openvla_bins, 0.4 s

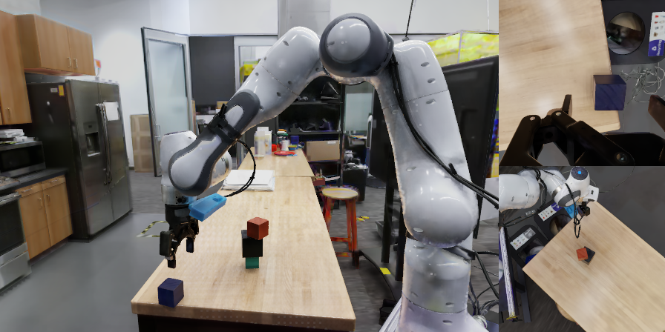R -181 252 814, 0 98 19, -34 18 -93, 88. Camera 529, 0 -98 -20

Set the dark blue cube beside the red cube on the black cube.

122 138 125 128 128 128 255
